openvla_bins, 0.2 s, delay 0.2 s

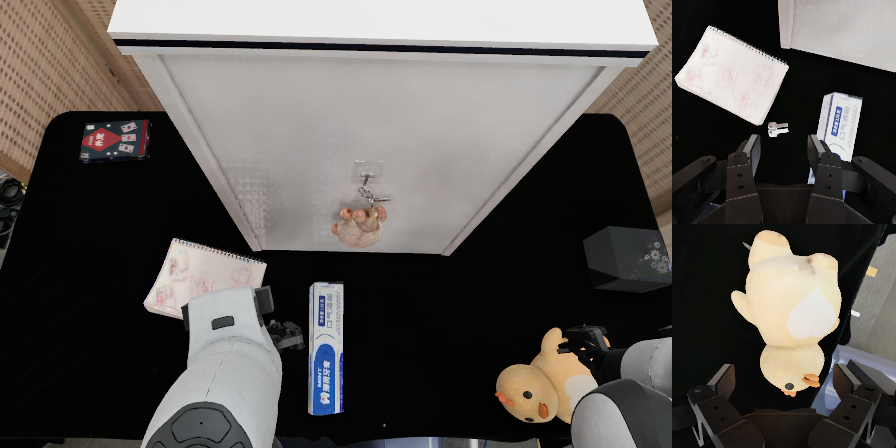R 369 236 598, -1 36 93, 31 89 -34, 85. L -114 156 564, -9 2 100, 98 -20 10, 43. Camera 800, 1 -37 -93

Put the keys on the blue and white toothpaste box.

128 128 128 128 128 128 254 124 134 141 120 129 124 77
